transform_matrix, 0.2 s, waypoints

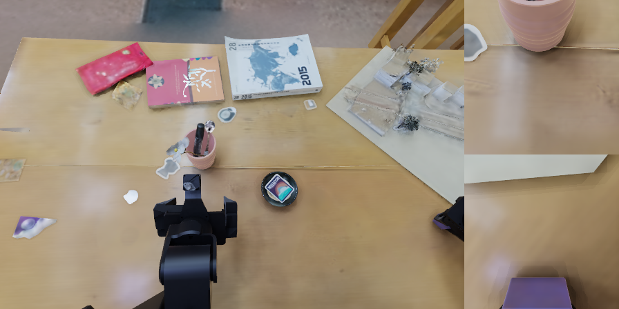R 330 -456 19, 9 -12 -99, -79 -62 1, 27. L 380 152 130, 64 0 -77, 0 -100 0, 99. Camera 303 104 617, 35 -4 -94, -4 -100 3
right matrix: 0.612 -0.786 0.087 0.330 -0.777 -0.618 -0.124 -0.456 0.151 0.008 -0.988 0.019; gripper: 0.027
left matrix: 0.766 -0.002 0.642 0.380 -0.004 -1.000 0.002 0.152 0.642 -0.004 -0.766 0.130; gripper: 0.099

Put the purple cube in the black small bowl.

right matrix: 0.620 -0.778 0.104 0.338 -0.765 -0.629 -0.142 -0.460 0.176 0.008 -0.984 0.045; gripper: 0.000
left matrix: 0.766 -0.002 0.642 0.381 -0.004 -1.000 0.002 0.151 0.642 -0.004 -0.766 0.130; gripper: 0.100
